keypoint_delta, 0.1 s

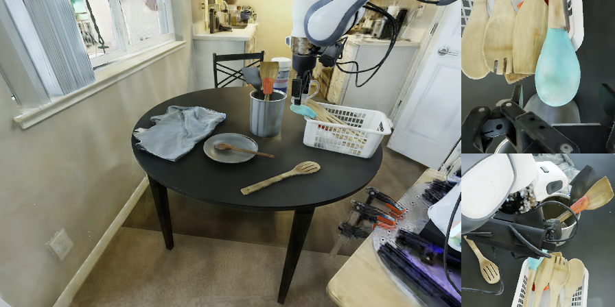R 257 281 773, 15 98 15, -51 21 -83, 81. Camera 462, 1 56 83, 100 -1 0

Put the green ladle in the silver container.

R506534502497502496501499504
